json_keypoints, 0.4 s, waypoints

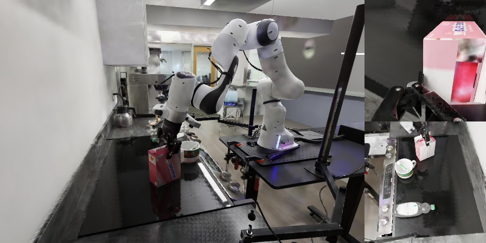R 648 127 137, 23 -20 -95, -39 88 -28, 70. Camera 728 808 479, -22 -93 -29, -97 23 0
{"arm": {"points": [620.7, 151.6, 250.9, 665.3, 87.6, 149.3, 630.2, 166.6, 124.0]}}

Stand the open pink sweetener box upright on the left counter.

{"arm": {"points": [616.7, 150.6, 285.7, 657.2, 94.0, 181.4, 628.6, 157.8, 161.1]}}
